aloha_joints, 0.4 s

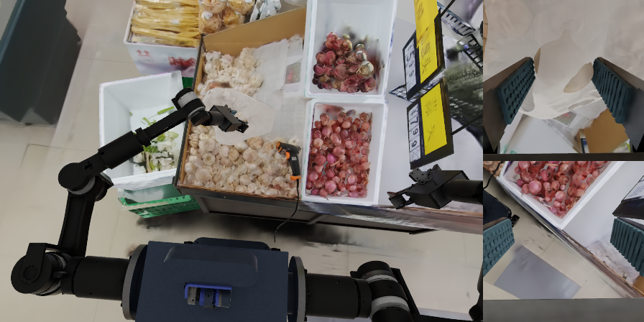R joints 51 -3 -110 101 123 -20, 300 -498 453, 29 -1 -96, 61 -77 20, 84. L joints 3 86 -55 103 -57 -12, 606 -9 183, 44 -31 -84, 66 75 7, 56. Camera 54 -45 1295, 32 1 -95, 7 -100 1
[0.046, 1.497, -0.962, 1.790, -0.994, -0.203, 0.66, 0.890, -0.053, -1.921, 1.755, 2.141, -0.345, 1.00]

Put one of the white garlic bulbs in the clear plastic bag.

[0.050, 1.531, -0.925, 1.793, -0.985, -0.206, 0.61, 0.890, -0.053, -1.921, 1.755, 2.141, -0.345, 1.00]
